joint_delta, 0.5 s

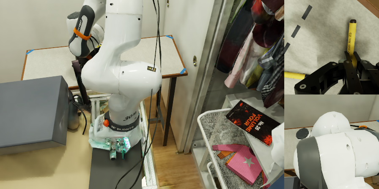R joints 83 33 28 -136 -43 160 16, 426 225 -22, 0 0 -100, -68 74 1, 10. Camera -564 -47 932, 65 -2 -76, -3 -100 0

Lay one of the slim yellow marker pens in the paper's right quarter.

R399437555478586462436490
